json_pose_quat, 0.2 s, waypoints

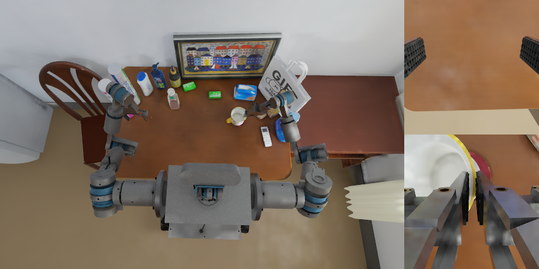R 503 -242 93, 20 21 -96, 0 -98 -21, 6. L 415 395 224, 0 -1 -100, 0 -100 1, 92. Camera -37 13 1406, 30 1 -95, 2 -100 -1
{"right": {"position": [0.503, -0.242, 0.093], "rotation": [0.106, -0.989, 0.012, -0.100], "gripper": 0.006}, "left": {"position": [0.415, 0.395, 0.224], "rotation": [0.005, 1.000, -0.002, -0.002], "gripper": 0.092}}

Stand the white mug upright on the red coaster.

{"right": {"position": [0.505, -0.249, 0.085], "rotation": [0.110, -0.988, 0.011, -0.106], "gripper": 0.000}}
